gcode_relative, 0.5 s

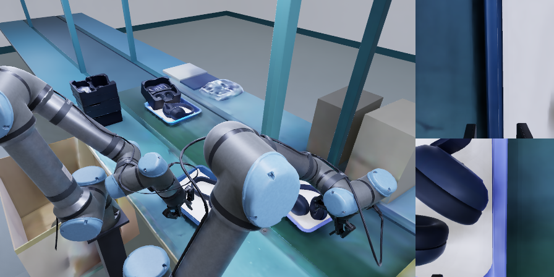R 602 -358 83, 4 37 -93, -13 -92 -38, 87. L 248 -18 82, 37 4 -93, 92 10 38, 34. Camera -140 -644 905, 51 65 -56, 79 -62 0

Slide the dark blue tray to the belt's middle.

T1 G91 G1 X2.7 Y-27.9 Z66.6 A0.0 B0.0 C0.0 S87.6
T2 G91 G1 X0.0 Y0.0 Z0.0 A0.0 B0.0 C0.0 S34.6
